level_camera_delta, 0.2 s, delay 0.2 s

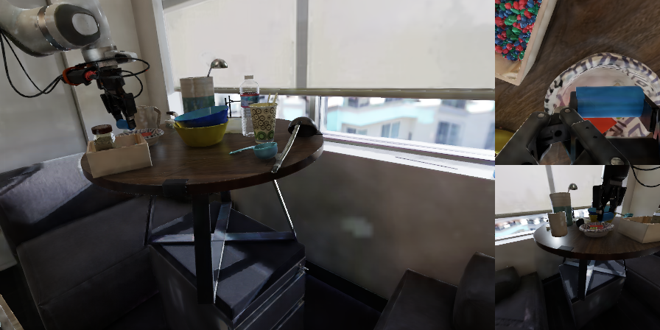R -381 151 804, 8 99 9, -80 1 60, 60. Camera 228, -2 35 94, 100 6 0

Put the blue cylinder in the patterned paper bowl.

R497527503500500501460
